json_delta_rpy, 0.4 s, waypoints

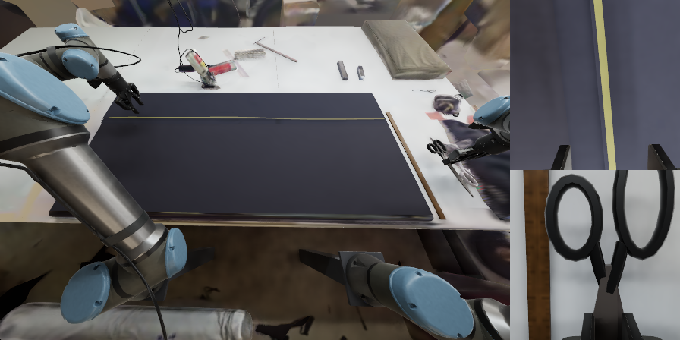R 444 -852 79, -1 0 -100, 4 -100 0, 22. L 734 633 103, 0 0 -100, 100 -7 0, 56. Camera 122 1 650, 43 2 -91, 2 -100 -1

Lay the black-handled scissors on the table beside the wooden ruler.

{"right": {"position": {"x": -5.2, "y": -21.0, "z": -47.3}, "rotation": {"roll": 0.0, "pitch": 0.0, "yaw": 1.5}, "grip": 0.00}, "left": {"position": {"x": 0.0, "y": -0.1, "z": 0.0}, "rotation": {"roll": 0.0, "pitch": 0.0, "yaw": -0.1}}}
